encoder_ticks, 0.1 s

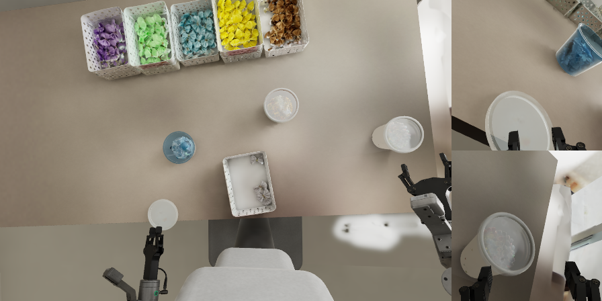R joints -63 11 40 -132 -11 -1 26, 273 -396 189, 89 1 -47, 33 -71 62, 72. L joints 83 7 -9 -102 -66 -26 -42, 59 308 52, 93 2 -37, 26 -73 63, 33. Camera 296 -3 860, 2 11 -99, 0 -99 -11
1334,2170,2500,551,1922,2031,2343,72,2987,2126,1946,883,1297,1747,1571,33

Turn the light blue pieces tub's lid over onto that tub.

1334,2170,2500,551,1922,2031,2343,72,2971,2116,1958,936,1196,1784,1480,32
